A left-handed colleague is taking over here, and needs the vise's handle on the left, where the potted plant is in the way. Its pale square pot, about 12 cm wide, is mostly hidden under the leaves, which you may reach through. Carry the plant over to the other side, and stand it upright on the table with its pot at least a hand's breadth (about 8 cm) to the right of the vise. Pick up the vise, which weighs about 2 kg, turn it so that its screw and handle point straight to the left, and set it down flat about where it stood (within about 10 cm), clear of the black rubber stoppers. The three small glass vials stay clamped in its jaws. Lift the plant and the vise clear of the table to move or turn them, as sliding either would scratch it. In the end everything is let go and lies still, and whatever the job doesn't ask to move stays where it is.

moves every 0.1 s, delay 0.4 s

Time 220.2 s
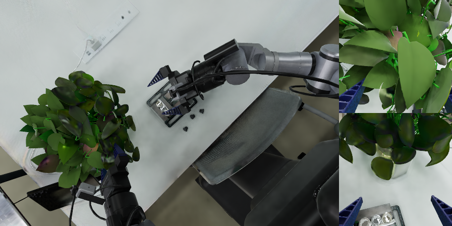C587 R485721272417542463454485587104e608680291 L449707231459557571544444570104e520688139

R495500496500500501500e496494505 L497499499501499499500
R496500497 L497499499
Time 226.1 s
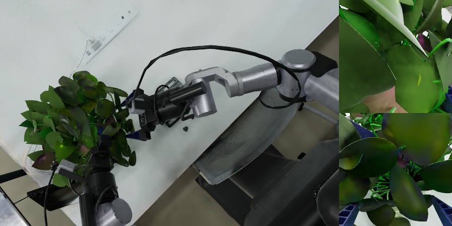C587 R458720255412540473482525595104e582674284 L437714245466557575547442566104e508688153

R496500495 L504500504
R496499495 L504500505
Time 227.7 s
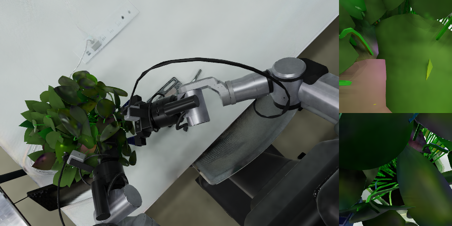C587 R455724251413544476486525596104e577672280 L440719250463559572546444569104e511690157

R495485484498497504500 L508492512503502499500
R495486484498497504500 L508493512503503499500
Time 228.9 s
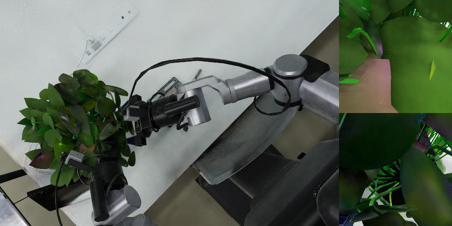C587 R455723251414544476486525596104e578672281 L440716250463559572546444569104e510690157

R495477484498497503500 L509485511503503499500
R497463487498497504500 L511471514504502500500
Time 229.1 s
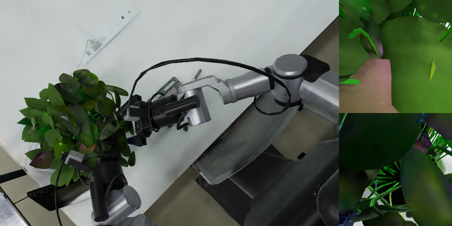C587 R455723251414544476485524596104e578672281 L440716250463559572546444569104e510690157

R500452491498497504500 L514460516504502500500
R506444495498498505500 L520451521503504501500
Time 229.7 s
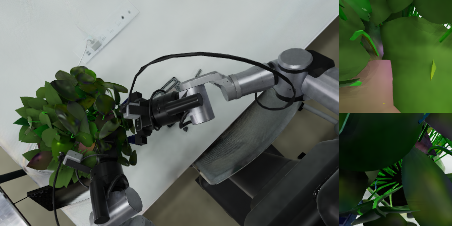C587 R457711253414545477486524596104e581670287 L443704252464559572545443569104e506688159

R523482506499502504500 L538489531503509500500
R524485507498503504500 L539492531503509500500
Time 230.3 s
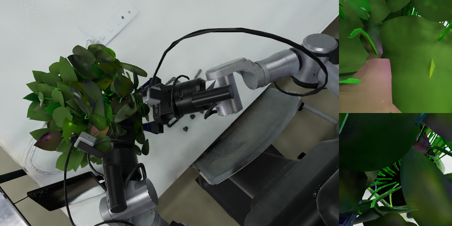C587 R473701265412544485496524597104e597672295 L459695265471558576553443563104e505688166

R523488508499502503500 L540493530503509500500
R523487509499502504500 L540492530503509500500
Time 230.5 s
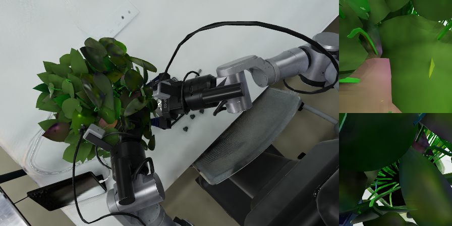C587 R479701269411544489499524597104e603673297 L465695270474557578556443560104e507689168

R523488508498503504500 L540492529504508499500
R523488508498503504500 L540493529504508499500e497497510
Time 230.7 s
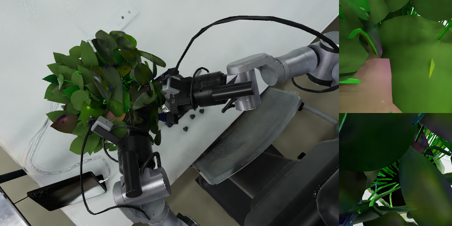C587 R485701274411544492503523597104e609674298 L471695274478557579558442557104e508690171

R523488509499502504500 L541493529503509499500e493495510
R521488509499502504500 L540493528503509500500
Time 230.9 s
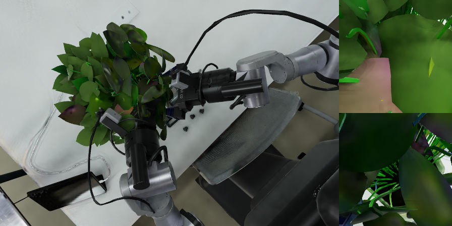C587 R491701278410544496507523597104e616674298 L477695279481556580561443555104e509690174

R521488509499503504500e527500495 L540493528503509499500
R522488510499503504500e528499493 L541494528503509498500
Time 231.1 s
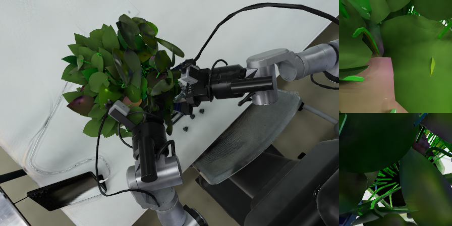C587 R497701282410544499511524596104e622673298 L482695284484555582562441552104e508690176

R521488510500502504500 L541493528504509499500e496495514
R520488511500502504500 L541493527504508499500e493493513
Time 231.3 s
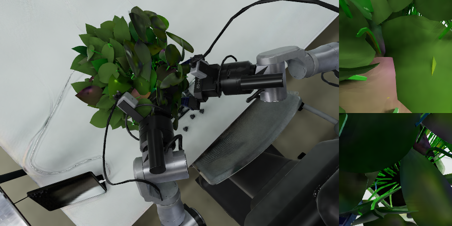C587 R502701286410544502514524596104e628673298 L488695288487555582565442549104e508689178

R521488510499503504500 L541493527503509499500
R520488510499503504500 L541493526503509499500
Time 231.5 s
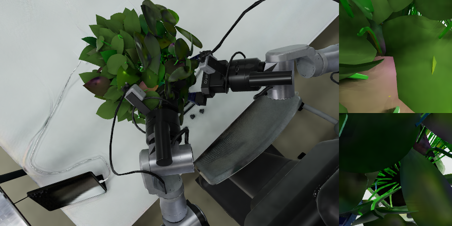C587 R508701290410544506518524595104e635672297 L494695293491555583567441546104e508689181

R520488511500503504500 L541493526503508499500
R520488512500503504500 L542493526503509499500e496491518
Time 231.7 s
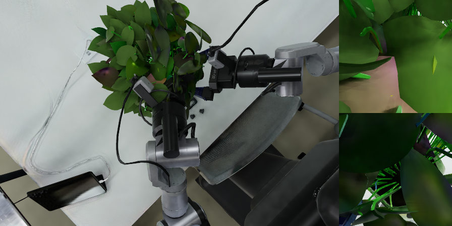C587 R514701295411544509521523595104e641670297 L500694298494554584568441543104e507687184

R519488511500502504500 L542493525503509498500e492488517
R519488511500502504500 L542493525503509499500
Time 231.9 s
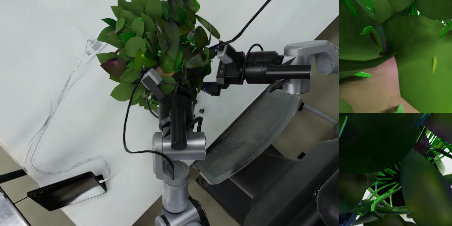C587 R519702298411544512525524594104e646668296 L506694302498553584570441539104e508687187

R520488512500503504500 L543493525503509498500
R518488511500503504500 L542492524503508498500
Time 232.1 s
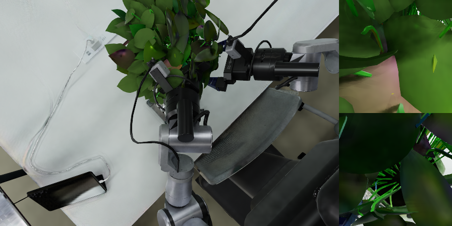C587 R526702304412544517529524593104e653664294 L513694308502553585572441535104e507685191

R518489511500503503500 L542493524503508498500e496486520
R519491513500503503500 L543495524503509498500e494483520
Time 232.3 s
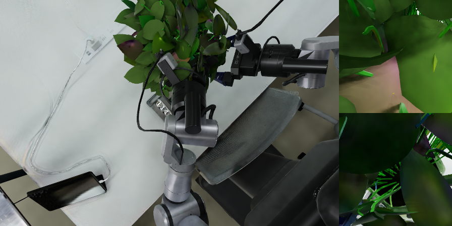C587 R530702307412544519532524592104e657662293 L517694311505553585574441533104e507683194

R517491511500502504500e517490488 L542495522503509499500
R516498512501502504500e514496486 L541502521503508498500
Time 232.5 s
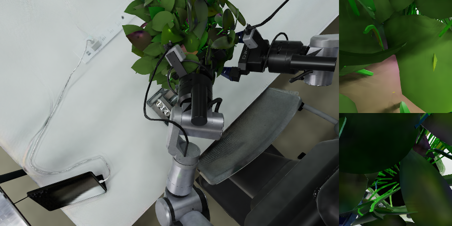C587 R536702311413544522535524590104e662658291 L523694316508552585575440530104e507682198

R515503513501503504500 L542507522503508498500e505489518
R511503510500502504500 L538507518502507497500e500487517
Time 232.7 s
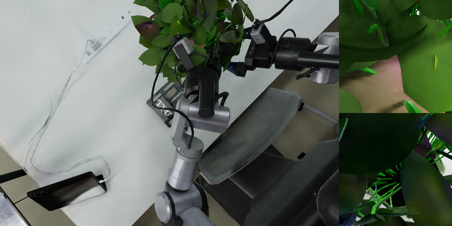C587 R541702315414544526539524589104e665655289 L528694321512551585576440526104e507679202

R504510505501500504500 L531513512502506498500
R499518503501499504500 L527522510502505498500
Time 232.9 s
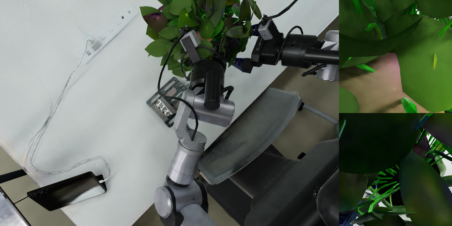C587 R546703318415544528541524588104e669654286 L534696325515551585577440522104e507677205

R496510498500499504500 L523515505502504498500
R491505496501498504500 L518510502502503497500e497496502
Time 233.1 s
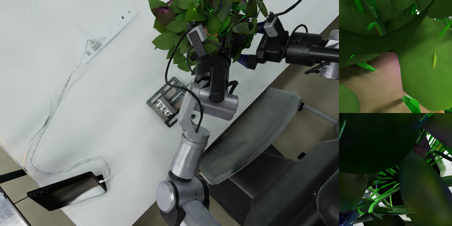C587 R551707322416544531544524586104e670654284 L538699328517551584577440520104e508676207

R488509496501498504500 L516513502502503497500e496495502
R488508495500498504500 L516513501501503498500
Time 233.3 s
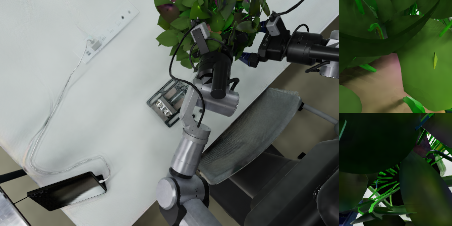C587 R553713323416544532545524586104e671655283 L540705330519551584578440518104e509675209

R488501495501498505500 L516506502502503498500
R488497496501498505500 L516501502503503498500
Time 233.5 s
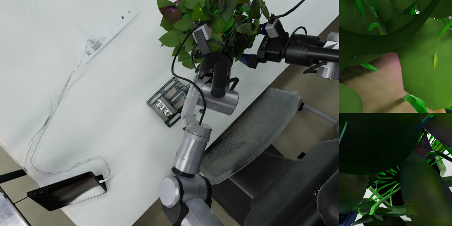C587 R554716324416544532546523586104e670658282 L541708331519550585577439518104e509675209

R489495496501498504500 L517500502502502497500
R488492496501498504500 L518498502502502497500e497494505
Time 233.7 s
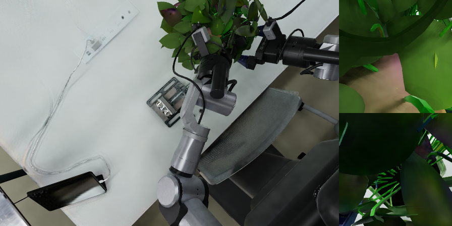C587 R553721323417545532546524586104e669660281 L541713330519551584578440518104e508675209

R488492494501497504500 L518497502502502498500e495492505
R493493496501497505500 L508498499502504499500
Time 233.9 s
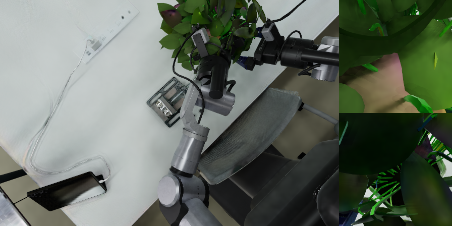C587 R553723323416544532546524586104e669661280 L541715330520550584578440518104e509675209

R499496499500498504500 L501499498502504498500
R503498500500499503500 L496500498502502498500
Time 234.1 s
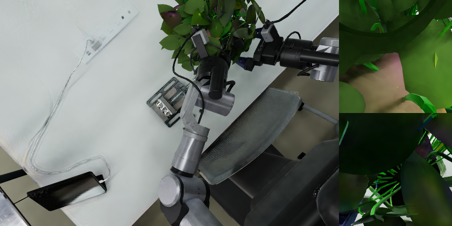C587 R554724324417545533546524586104e668662280 L541717330519550584577439519104e508675209

R503499501 L495501499
R513494502 L488495494
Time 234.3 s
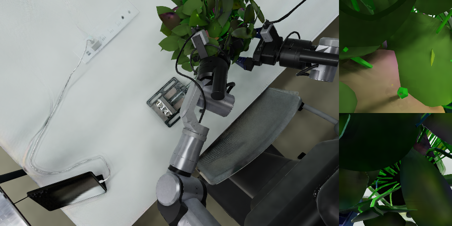C587 R553724324416543532545524586104e668662280 L541717330520550584578440518104e506673209

R523486504 L481487490
R515490502 L487489494
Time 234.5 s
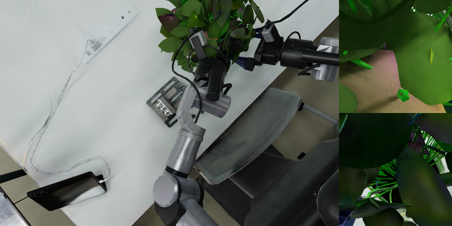C587 R554723323414541531543525587104e669661280 L541717330522548585577438515104e505673208

R503497500 L498495499
L502500499
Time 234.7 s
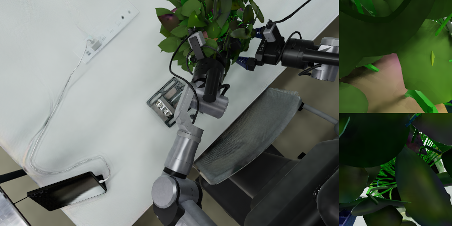C587 R557722324414541531543525587104e671657280 L537716328522549584577438515104e502672206

hold
Le497496501
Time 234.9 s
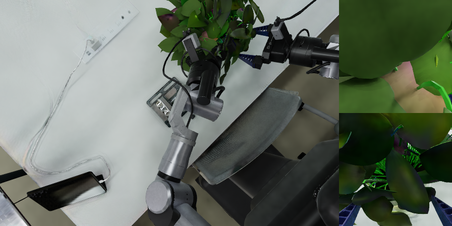C587 R560720325414541531543525587104e672655280 L535714327522548585577438515104e500671206

hold
hold
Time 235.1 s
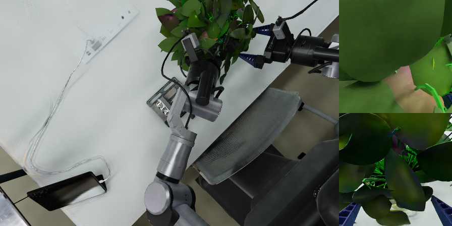C587 R560720325414541531543525587104e673655280 L535714327522548585577438515104e500671205

hold
hold
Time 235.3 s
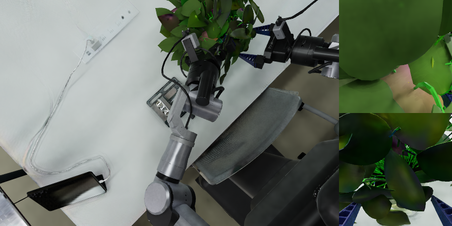C587 R560720325414541531543525587104e673655280 L535714327523548585576437515104e500670205

hold
R509494497 L497492490
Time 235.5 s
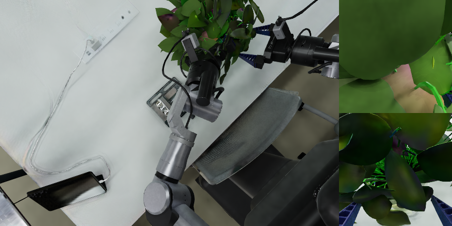C587 R560720325414541531543525587104e673655280 L535714327523548585577438515104e499670205

R518487494 L494484480
R524485493 L492481474
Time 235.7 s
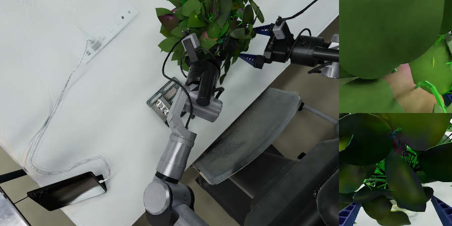C587 R559720325414541531543525587104e673655280 L535714327523548585577438515104e499670205

R524485492 L491481472499499499500
R518490495 L493487480
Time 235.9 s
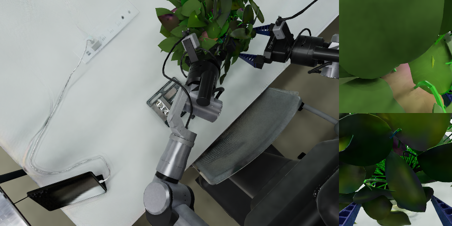C587 R560719324414540531543526587104e674653279 L535713325522549584577438515104e498670204

R519489495 L491494483497497497500
R524484493 L485500479493494495500
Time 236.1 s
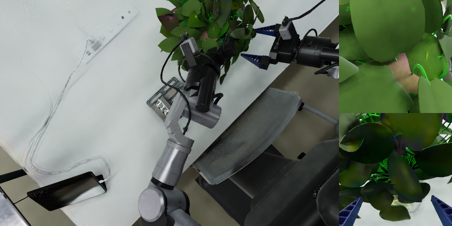C587 R565716322414540531543526587104e677649277 L533709320522549584577438515104e494670199

R527483491 L482502478490491494500
R527483491 L484502480490489493500e498503490
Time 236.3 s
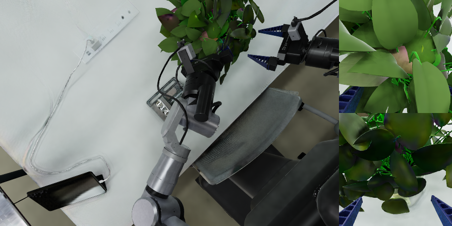C587 R569713321414541531543526587104e679644275 L531706315522549584577438517104e491669195

R524485493 L484503480490488493500e500504491
R521488494 L483503480489488493500
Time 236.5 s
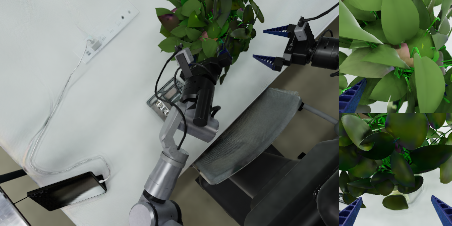C587 R575709319414540531543526587104e682637272 L527707310519555582572436526104e489669192

R512494496 L483503482489488493500
R504499499 L484504483490488493500
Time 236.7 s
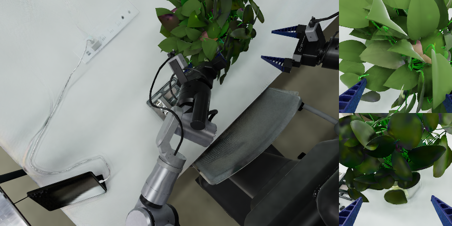C587 R579706318414540531543526587104e683632270 L525707307516558579568435534104e489669190

L486506484490488493500
L487508484490487493500
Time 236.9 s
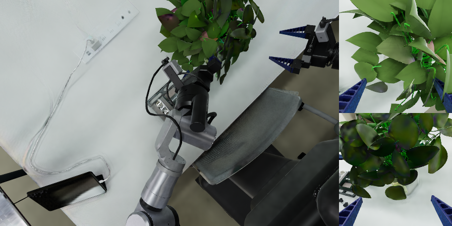C587 R583703317414540531543526586104e684627268 L521708302512564576561435545104e488669189

L487509485490487494500
L489510485490487494500
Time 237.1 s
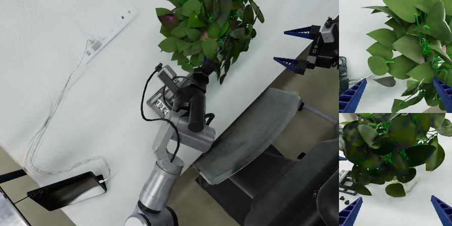C587 R584703316414541531543525586104e684625267 L518709299509569571553436556104e488669188

L490511487490486493500e506506504
L491512489490486493500e507507505
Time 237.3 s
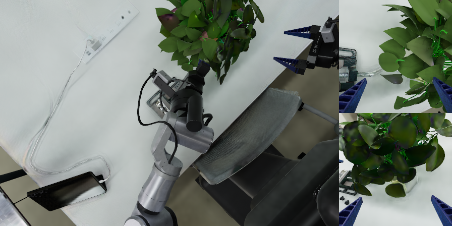C587 R584703316414541531543525586104e684625267 L515711295506574567544438565104e487668188

L491514490491485494500
L492514491491485494500
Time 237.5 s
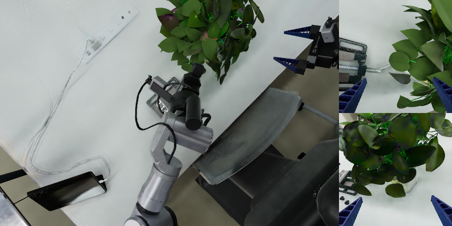C587 R584703316414541531543525587104e684625267 L513713292503579561534441574104e488669188

L494514492490486494500
L494514493490485494500
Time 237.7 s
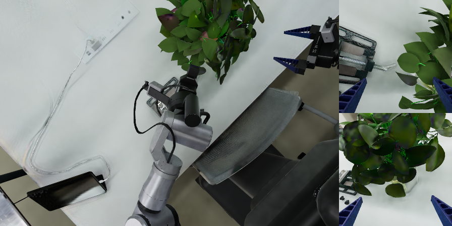C587 R584703316414541531543525587104e684625267 L511716289502583556523446581104e489670189

L496513494491485495500
L496513494491485495500
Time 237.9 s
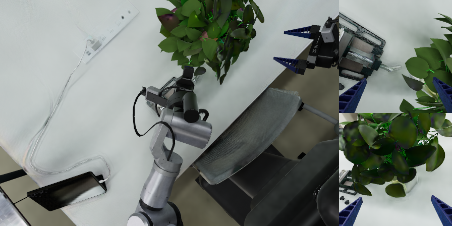C587 R584703316414541531543525587104e684625267 L509719287499587550512450586104e490671191

L496512495491485495500
L496512496490484495500
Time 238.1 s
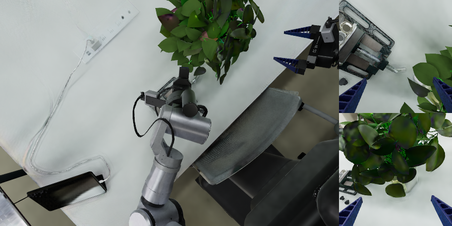C587 R584703316414541531543525587104e684625267 L508722285498590543500457590104e492671193

L497511496490484496500
L496510496491484496500
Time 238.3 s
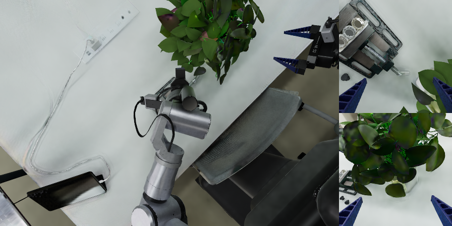C587 R584703316414541531543525587104e684625267 L508725284497593537489463592104e493671196

L496510496491484496460
L497509496491484496460
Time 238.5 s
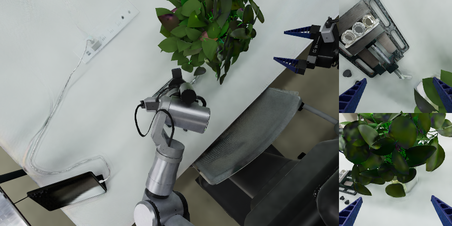C587 R584703316414541531543525587104e684625267 L507727283497595530477470593104e495671199

L497508497491484497460
L497508497491484497460e501485517
